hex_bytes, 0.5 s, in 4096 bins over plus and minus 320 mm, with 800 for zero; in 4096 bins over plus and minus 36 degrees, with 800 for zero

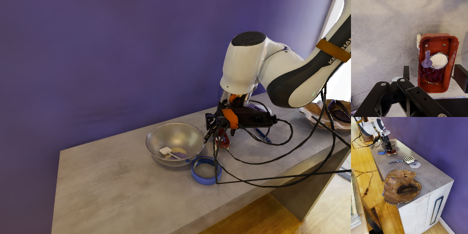R 161 390 507, 0 97 25, -100 1 -1, 64. Camera 443, -1 53 85, 100 3 0

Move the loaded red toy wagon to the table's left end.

80480181E80080080044C
